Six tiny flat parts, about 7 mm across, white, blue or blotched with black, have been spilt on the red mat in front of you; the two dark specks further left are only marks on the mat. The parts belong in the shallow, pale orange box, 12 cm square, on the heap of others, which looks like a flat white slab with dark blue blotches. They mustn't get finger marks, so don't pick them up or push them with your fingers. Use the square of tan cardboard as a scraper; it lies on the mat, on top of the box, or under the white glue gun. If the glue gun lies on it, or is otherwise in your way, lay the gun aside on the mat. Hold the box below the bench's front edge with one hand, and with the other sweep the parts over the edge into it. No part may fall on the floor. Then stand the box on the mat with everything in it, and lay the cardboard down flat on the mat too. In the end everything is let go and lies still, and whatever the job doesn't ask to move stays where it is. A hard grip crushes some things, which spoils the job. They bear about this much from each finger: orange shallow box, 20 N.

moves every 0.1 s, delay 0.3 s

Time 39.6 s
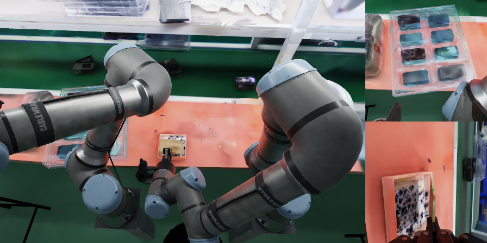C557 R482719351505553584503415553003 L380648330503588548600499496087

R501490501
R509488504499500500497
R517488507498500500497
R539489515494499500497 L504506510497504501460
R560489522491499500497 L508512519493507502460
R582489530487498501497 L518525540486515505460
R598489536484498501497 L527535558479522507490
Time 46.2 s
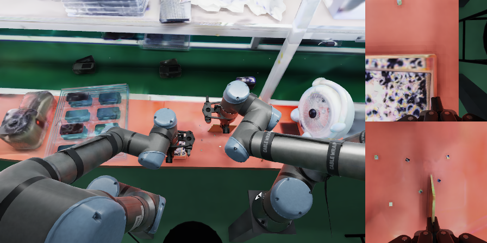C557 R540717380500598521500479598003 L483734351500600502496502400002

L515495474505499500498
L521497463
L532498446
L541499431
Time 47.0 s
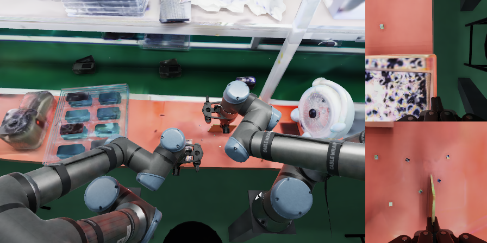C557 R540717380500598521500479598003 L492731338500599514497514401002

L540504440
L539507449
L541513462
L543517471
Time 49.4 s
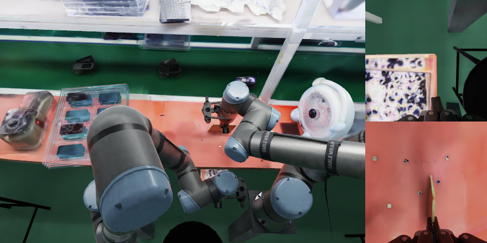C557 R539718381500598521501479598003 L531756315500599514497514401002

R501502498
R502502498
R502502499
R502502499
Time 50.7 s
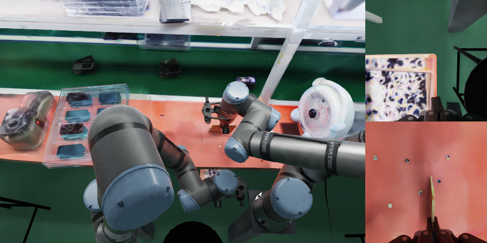C557 R540718380500598521501479598003 L531757316500599514497514401002

R486500446500516500497
R486499444498511500497
R487499444497507501497
R488499446494501501497
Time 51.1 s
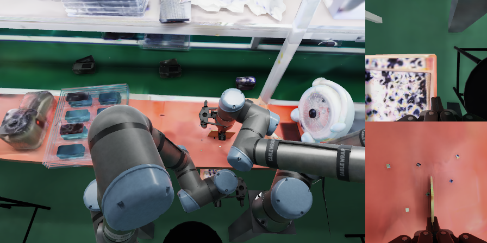C557 R537718371503598520514480597003 L531757316500599514497514401002

R489499447492496502497
R491499452491492502497
R493498457491489502497
R495499462492487501497
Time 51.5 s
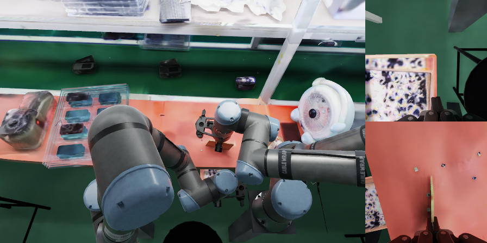C557 R534718358504598518521482596003 L531757316500599514497514401002

R496499467493486501497
R497499471494488501497
R498499474494490501497
R499499478495493501497
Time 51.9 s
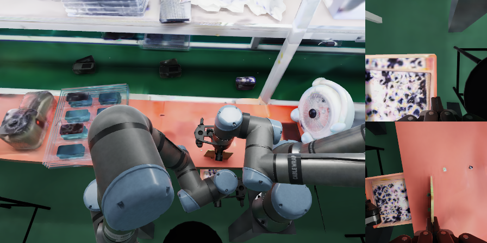C557 R532718347502599511513489599003 L531757316500599514497514401002

R499499481495496500497
R499499486497497500497
R499499491
R499492496
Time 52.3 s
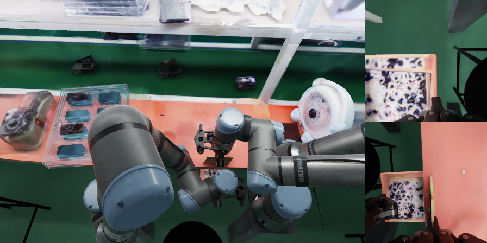C557 R532718341500600506505494600003 L531757316500599514497514401002

R499485500
R498482507
R497481512
R495485526502498501497
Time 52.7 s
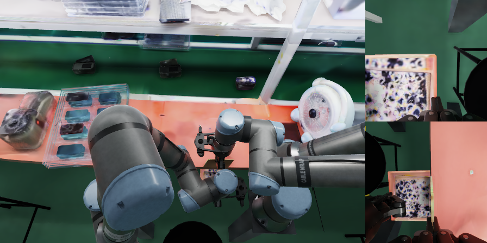C557 R532718338501600504503496600003 L531757316500599514497514401002

R493490537503497501497
R489494559505494501497
R485496577507493501497
R483498593508491501497
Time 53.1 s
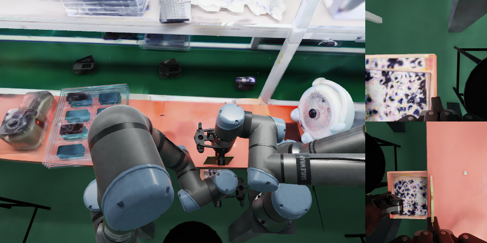C557 R531714341500600504502496600003 L531757316500599514497514401002

R482498603509490501497
R482499607509490501497
R483499607509490501497
R485500597508491501497
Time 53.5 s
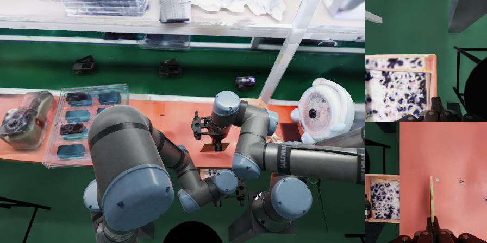C557 R528713357499600509497491600003 L531757316500599514497514401002

R487500587508492500497
R489501568506494500497
R492501553505495500497
R494504535503497500497
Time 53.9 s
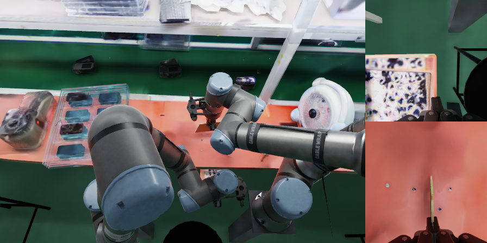C557 R524713382498599515489484598003 L531757316500599514497514401002

R496507522502498501497
R497506513
R498504507
R498502504
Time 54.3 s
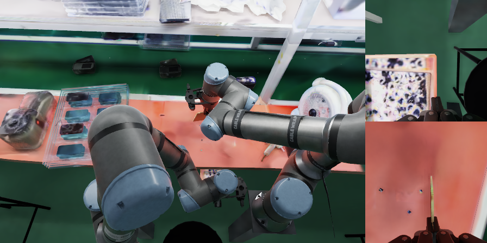C557 R522713395497598519484481597003 L531757316500599514497514401002

R499501502
hold
hold
hold
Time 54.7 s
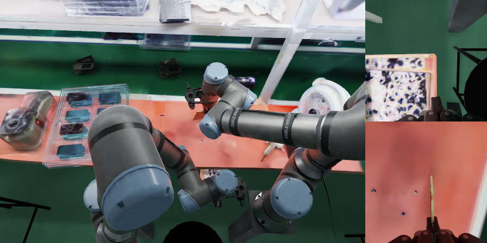C557 R522715398496598520484480597003 L531757316500599514497514401002

hold
R500505500 L495500500
R501510500 L489500500
R501512498 L483500500
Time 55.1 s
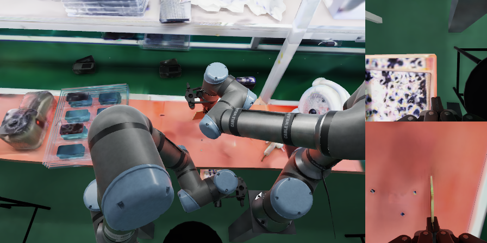C557 R521715398496598520484479597003 L531757316500599514497514401002

R502512496 L479500501
R502509492 L477500501
R502507488 L476500501
R503504477500501499497 L477500500
R505502468500502500497 L478500500
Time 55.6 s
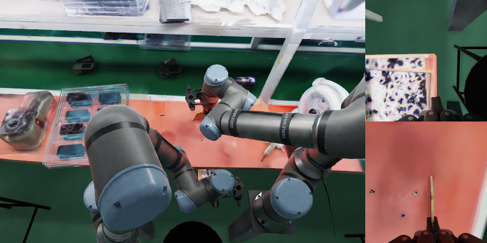C557 R522717398496598520484479596003 L528756316500599514497514401002

R505501458500506500497 L484500500
R506500450500510500497 L489500500
R504500445500513499497 L493500500
R503500443500516499497 L496500500
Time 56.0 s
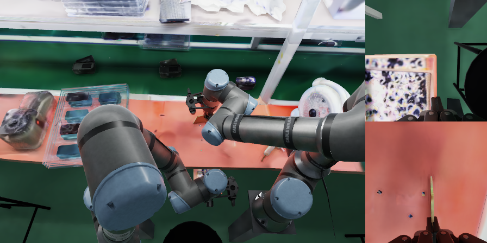C557 R522718393496598520484479597003 L523756316500599514497514401002

R501500442500516499497
R499500442500516500497
R498500442500513500497
R497500442500511500497
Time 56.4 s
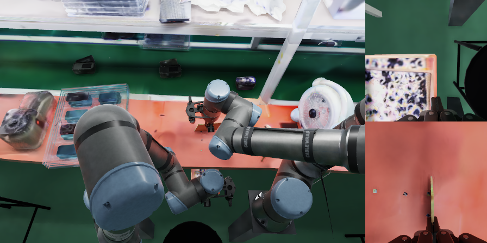C557 R523719380498598520494480598003 L520756316500599514497514401002

R497500443498508500497
R496499445496506500497
R496499447493503500497
R496499449491500500497
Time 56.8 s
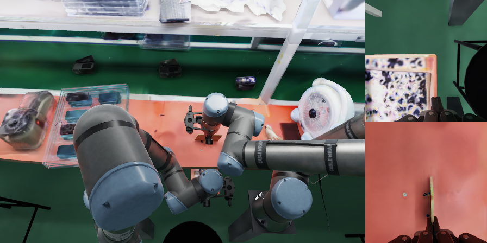C557 R523719366501598520505480598003 L520756316500599514497514401002

R497499455491498500497
R498499460492497500497
R499499465492496500497
R500499469493495500497
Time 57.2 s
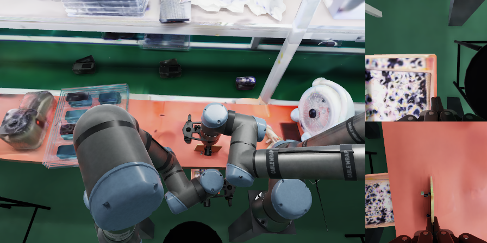C557 R521718354501599515509485598003 L520756316500599514497514401002

R500499473494496500497
R500500476494496500497
R500500480495498500497
R500500482496499500497
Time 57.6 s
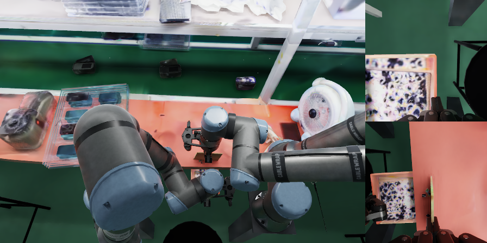C557 R521718345501600509506491599003 L520756316500599514497514401002

R500500487
R500500491
R501493496
R501485500
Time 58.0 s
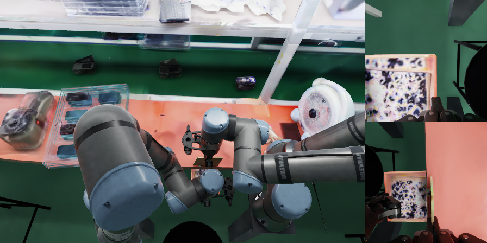C557 R521718340500600505503495600003 L520756316500599514497514401002

R502482506
R502480512
R506483524501500500497
R510487535502500500497
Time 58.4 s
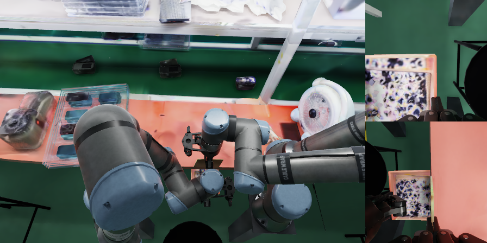C557 R521717338501600503503497600003 L520756316500599514497514401002

R513490545
R515492552503500500497
R514494547503500500497
R511495540
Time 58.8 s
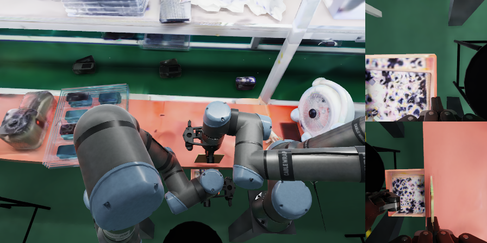C557 R522713343500600504503496600003 L520756316500599514497514401002

R508496528
R505497518
R503498510
R501499506
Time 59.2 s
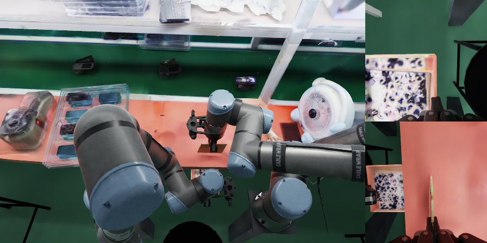C557 R525712354501600506503494600003 L520756316500599514497514401002

R500499504
R500499502
hold
hold
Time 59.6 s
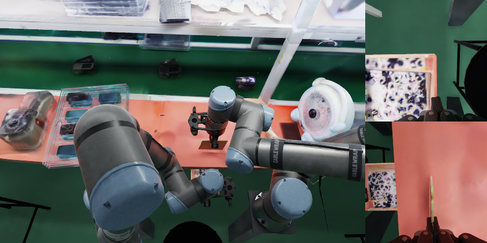C557 R526711357501600506503494600003 L520756316500599514497514401002

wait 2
R502500504501501500497 L500500491
R504500509 L499500482
R506500514501503500497 L498499475
R507500518502504500497 L496499472
R510501526502506500497 L494494476
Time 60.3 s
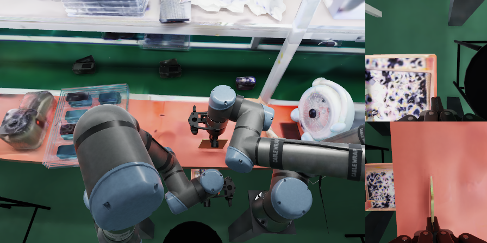C557 R527711358500600507503493600003 L520756316500599514497514401002

R513501533503508500497 L491490481
R515501540503509500497 L484476488
R517501544504510500497 L478464493
R516502541507509499497 L471450496
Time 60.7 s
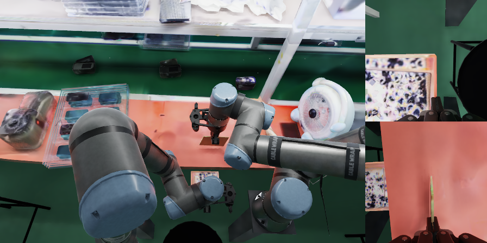C557 R528711362501600508507492599003 L520756310500599514497514401002

R514503538511508498497 L466441498
R513504534514507497497 L466443499
R512505532516506497497 L468447500
R510508526519504496497 L470458505
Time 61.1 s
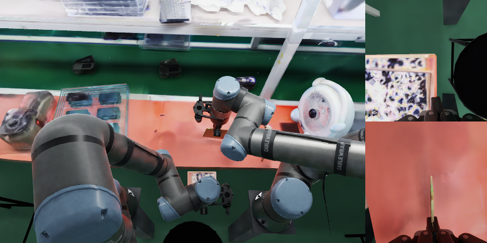C557 R532711372502599512514488598003 L515748308500599514497514401002

R507510520522503496497 L472467509
R505512516525501495497 L471478518
R504512513527501495497 L470486526
R503512511525500495497 L462493542
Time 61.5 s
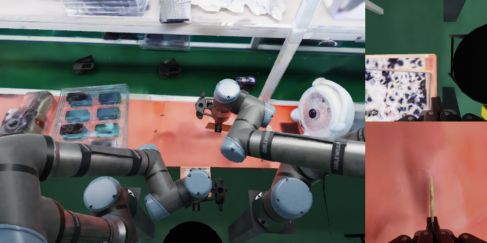C557 R535712379505597525519475595003 L508735308500599515497515401002

R502511509522500496497 L454497556
R502510508520500496497 L446500569
R502510507518500496497 L439501577
R502510507515500497497 L436502581
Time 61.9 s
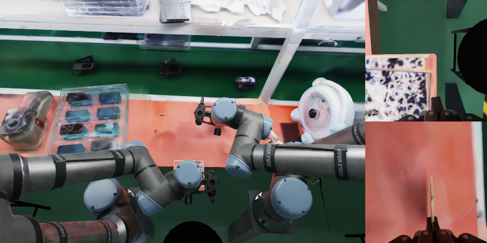C557 R536715383509589544518455587003 L500730315500599515497515401002

R502511506511500498497 L434503583
R502511506508500498497 L439503577
R502511506506500499497 L443502570
R502511506504500499497 L453502558
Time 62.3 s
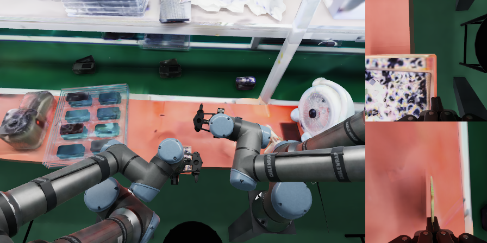C557 R536717385512581558517441579003 L487730333500599514497514401002

R502511506 L462502547
R502511506 L472504534497500500498
R502511506 L480505526495500500498
R502515502500500499537 L487508516491500500498
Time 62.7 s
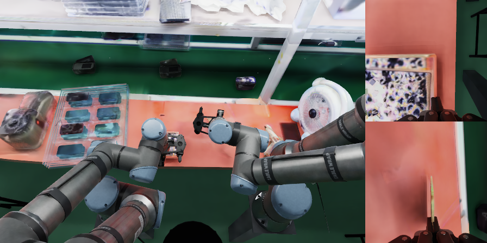C557 R536720386513577562516437576003 L473731351500599514497514401002

R501519498500500499537 L493510510488500500498
R500523494500500500537 L496512505490500500498
R499526491500500500537 L498512502493500500498
R499528489500500500523 L499509501496500500498
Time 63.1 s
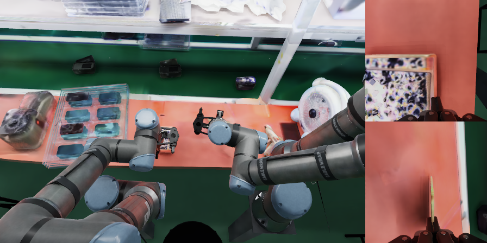C557 R536722388513577563516436575003 L468732357500599511497511401002

R499529488500500500508 L500506501
R498526486 L500503501499501499520
R498523483 L501502501499501499520
R497516481 L501489500499500499520
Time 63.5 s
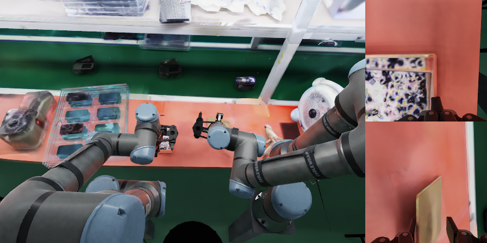C557 R536728386513577563516436575040 L467734358500600504497504400002

R497510479 L501477500500500500520
R497499481 L500458500500500500505
R498490484 L500444500
R499473488 L500445500
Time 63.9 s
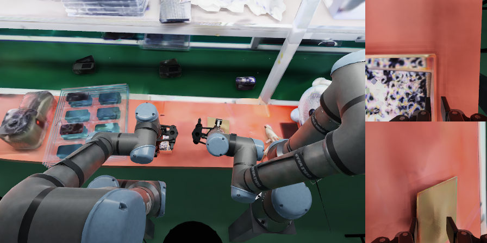C557 R535733383513577563516436575040 L467735358500600503497503400016

R499460490 L500451499
R499457493 L500465499
R500460494 L500478499
R501472496 L500488499
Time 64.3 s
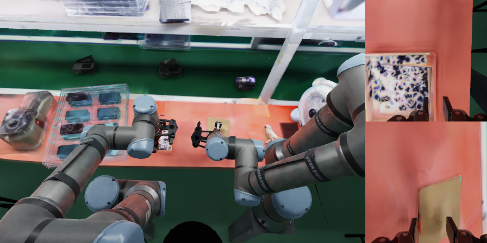C557 R535731378513577563516436575040 L467723359500600503497503400021

R501482497 L500494500
R501491498 L500497500
R500496499
hold
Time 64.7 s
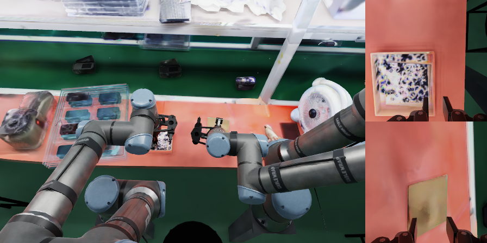C557 R534722377513577563516436575040 L467717358500600503497503400021

hold
hold
hold
hold
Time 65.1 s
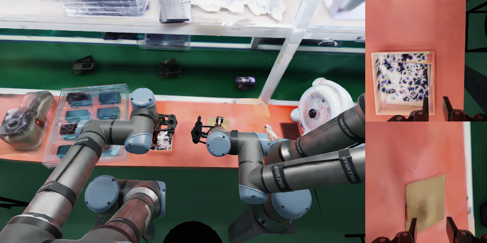C557 R534720377513577563516436575040 L467716358500600503497503400021

hold
hold
hold
hold
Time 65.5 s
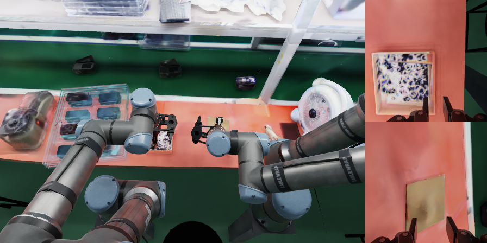C557 R534720377513577563516436575040 L467716358500600503497503400021

hold
hold
hold
hold
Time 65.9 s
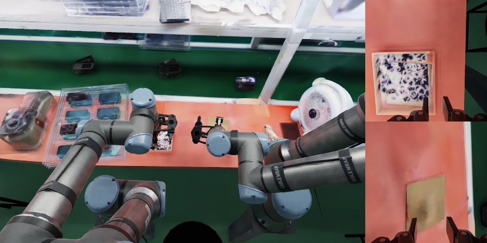C557 R534720377513577563516436575040 L467716358500600503497503400021

hold
hold
hold
hold
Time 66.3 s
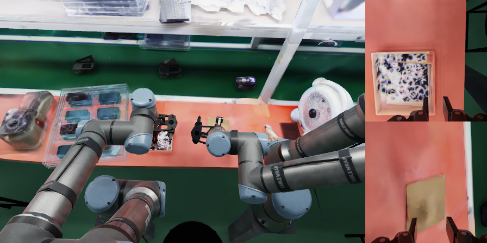C557 R534720377513577563516436575040 L467716358500600503497503400021

done
